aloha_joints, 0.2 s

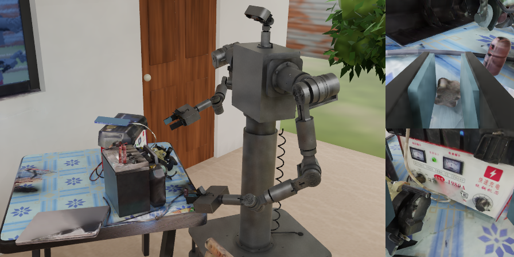R joints 72 -51 39 115 -66 -52 -85, 321 -388 195, 93 5 -38, 5 -100 0, 82. L joints -79 -87 120 -69 54 -25 -47, 392 132 43, 59 -76 -25, -77 -63 8, 16. Camera 943 1678 956, -32 -88 -34, -94 34 0
[-1.374, -1.511, 2.102, -1.205, 0.936, -0.443, -0.820, 0.20, 1.262, -0.886, 0.682, 2.000, -1.153, -0.902, -1.491, 1.00]

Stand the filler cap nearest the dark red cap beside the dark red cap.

[-1.380, -1.507, 2.105, -1.200, 0.936, -0.448, -0.823, 0.44, 1.262, -0.886, 0.682, 2.000, -1.153, -0.902, -1.491, 1.00]
